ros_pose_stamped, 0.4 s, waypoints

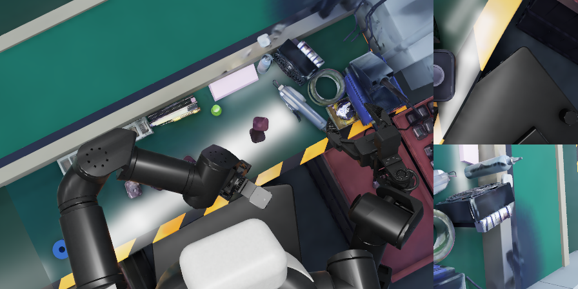R 377 -337 208, 78 22 -58, 27 -96 0, 92. L 216 -55 13, -16 -18 -97, -77 64 0, 63. Camera 263 4 1422, 5 -1 -100, -11 -99 0
right_pose: {position: {x: 0.3774, y: -0.3373, z: 0.2080}, orientation: {x: -0.882, y: -0.121, z: -0.452, w: 0.060}}
right_gripper: {position: 0.0924}
left_pose: {position: {x: 0.2162, y: -0.0548, z: 0.0126}, orientation: {x: 0.420, y: -0.900, z: 0.051, w: 0.111}}
left_gripper: {position: 0.0629}

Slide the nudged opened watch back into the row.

left_pose: {position: {x: 0.2162, y: -0.0541, z: 0.0113}, orientation: {x: 0.423, y: -0.898, z: 0.052, w: 0.111}}
left_gripper: {position: 0.0458}
